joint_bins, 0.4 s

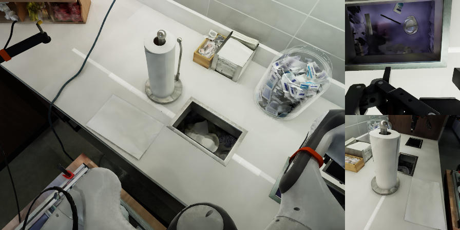R joints -81 57 69 -75 -57 101 -14, 566 -471 141, 0 -6 -100, 1 100 -6, 87. Camera 122 -180 853, 36 28 -89, 63 -78 1

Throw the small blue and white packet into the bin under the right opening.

128 126 126 126 130 131 128 254
